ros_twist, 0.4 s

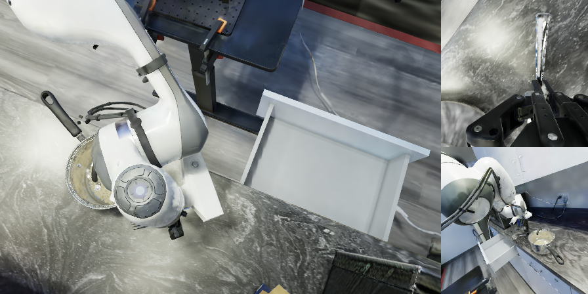R 654 179 49, 2 0 -100, 76 65 2, 7. Camera 653 296 823, -23 -8 -97, -34 94 0

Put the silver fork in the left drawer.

twist: {linear: {x: 0.000, y: 0.000, z: 0.001}, angular: {x: 0.00, y: 0.01, z: -0.01}}
gripper: {position: 0.000}
